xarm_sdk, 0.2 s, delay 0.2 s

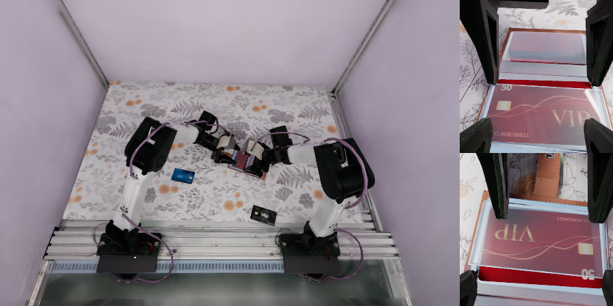R 326 -108 18, 21 65 -73, 97 -25 6, 87. L 349 -54 21, -24 -87 -43, -96 27 0, 66. Camera -110 4 850, 49 -4 -87, 0 -100 4
right.set_servo_cartesian([326.2, -108.5, 18.3, 175.3, -42.7, 78.6])
right.set_gripper_position(797)
left.set_servo_cartesian([348.9, -54.2, 20.9, -179.7, -64.4, -105.8])
left.set_gripper_position(599)

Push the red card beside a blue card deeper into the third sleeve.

right.set_servo_cartesian([327.0, -108.8, 20.4, 174.2, -43.5, 76.9])
right.set_gripper_position(850)
left.set_servo_cartesian([349.7, -51.1, 11.4, -180.8, -62.4, -103.9])
left.set_gripper_position(595)
